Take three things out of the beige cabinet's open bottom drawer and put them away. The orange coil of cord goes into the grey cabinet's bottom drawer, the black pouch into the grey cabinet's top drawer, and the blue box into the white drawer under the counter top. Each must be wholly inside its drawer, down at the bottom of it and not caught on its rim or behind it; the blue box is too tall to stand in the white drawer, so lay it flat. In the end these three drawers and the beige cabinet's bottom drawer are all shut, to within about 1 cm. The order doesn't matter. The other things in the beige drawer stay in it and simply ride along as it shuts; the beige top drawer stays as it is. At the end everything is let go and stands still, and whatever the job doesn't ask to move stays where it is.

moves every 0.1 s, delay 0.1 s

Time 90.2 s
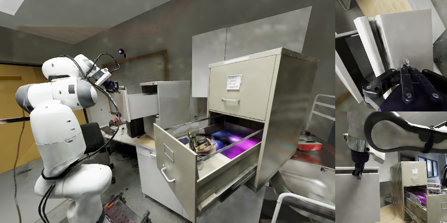C514 R396512487552572545428566478000e400504352

R542498533505495489500
R547498536505495488500
R550497538505494487500
R552497539506494486500
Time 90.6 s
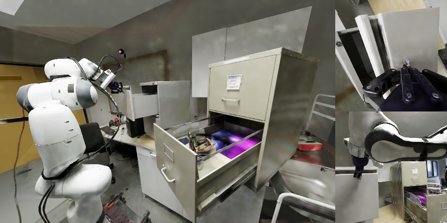C514 R404512494557565550435573479000e401504351

R542497532504495489500
R542496532504495489500
R543496533504495488500
R548496536505494486500
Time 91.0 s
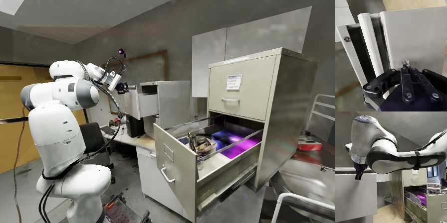C514 R414512501562556556445581480000e403504352

R541495532504495489500
R544495534505495489500
R546495535505496488500
R549495539506495486500
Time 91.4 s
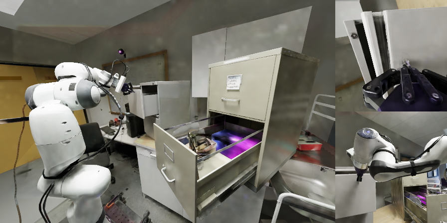C514 R424512509565545562457588481000e404504353

R542495533505497490500
R543495534505497490500
R545495535506497490500
R549494539507496488500
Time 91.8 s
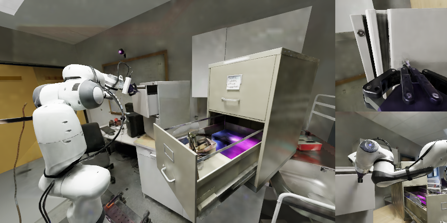C514 R432511515566536565467593483000e406505356

R542495533506497491500
R542495534506497491500
R541495533506498492500
R540494533506498492500
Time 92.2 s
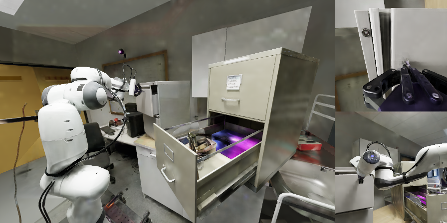C514 R441511521567526570478596486000e408506359

R538494532505498493500
R536494530505499494500
R529494525504500495500
R525494522504500497500
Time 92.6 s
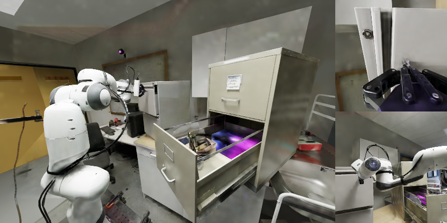C514 R448512526566519573485598488000e410507363

R522493520503500498500
R521493519503500499500
R521493519503500499500
R522493520503500499500
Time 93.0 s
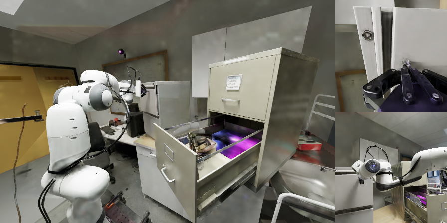C514 R451512528566517573487599489000e411508365

R522493520503500499500
R522493520503500498500
R522493520503501498500
R520493519503501499500
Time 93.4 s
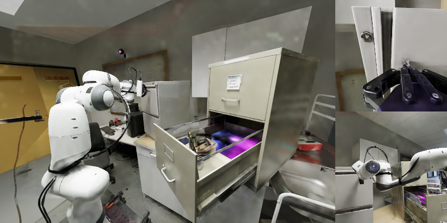C514 R452512530566516573488599489000e412509366

R518493517
R516493516
R514493515
R514493514
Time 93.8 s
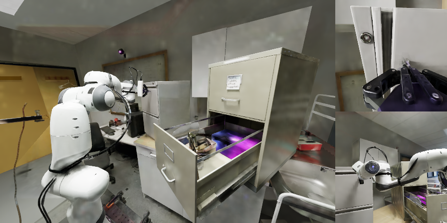C514 R454512531566516573488599490000e412509368

R514493514
R512493513
R500500500500500500500
hold
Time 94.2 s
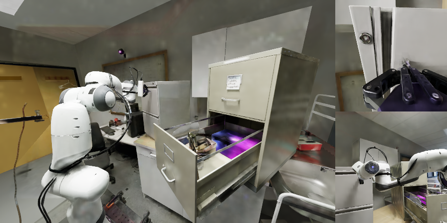C514 R454512531566516573488599490000e413509368

hold
hold
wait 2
R494509491499500500514
R487519483498501501500
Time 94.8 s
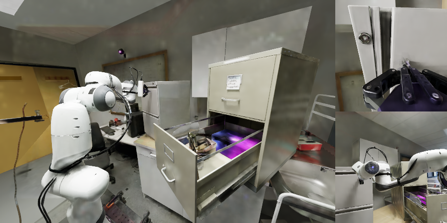C514 R454512531566516573488599490001e412509368

R485522479
R487530478498501501500
R491536477498502501500
R494543478497503501500
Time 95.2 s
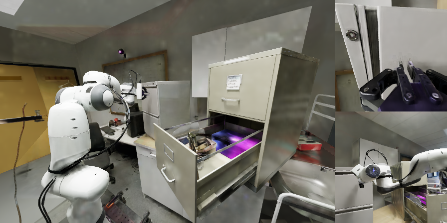C514 R451521528565518573487598487014e412508365

R496535481498503501500
R496535482498503501500
R496535482498503501500
R495540481497503501500
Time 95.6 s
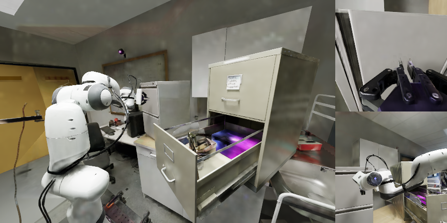C514 R450534525566522572485598484014e411507363

R496532484498503501500
R495532484498503501509
R495534483498503501509
R495538482498503501507
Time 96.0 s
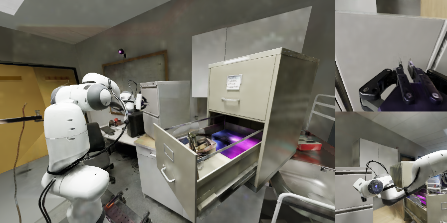C514 R449545522566526571483597480020e411507363

R496531484499503500500
R496531484499503500507
R495533485499503500507
R495538484498503500505
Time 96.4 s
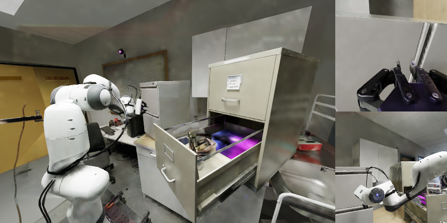C514 R448558519566529569482596478030e411507362

R495530487
R496532488499502500506
R496535489499502500506
R496541488498503500505
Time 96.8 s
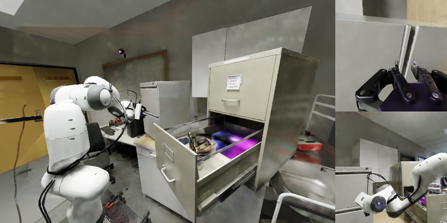C514 R447568515566531568481595475034e410507363

R497533491
R496534492499502500506
R496535492499502500506
R496541491499502500506
